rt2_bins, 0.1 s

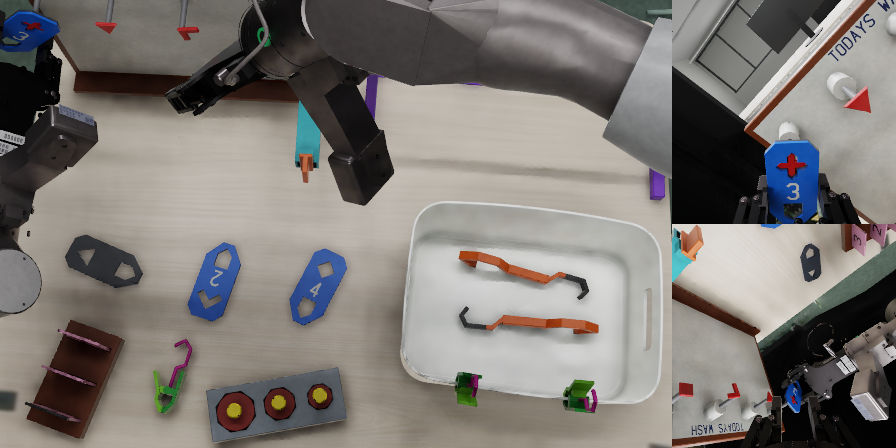R 439 159 304, 10 60 -79, -77 55 32, 25. L 524 357 221, 100 3 -1, 1 -69 -72, 44. Camera 124 9 975, 28 2 -96, 7 -100 0

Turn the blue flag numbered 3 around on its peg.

0 128 128 128 128 128 128 162 128 128 128 128 128 128 137
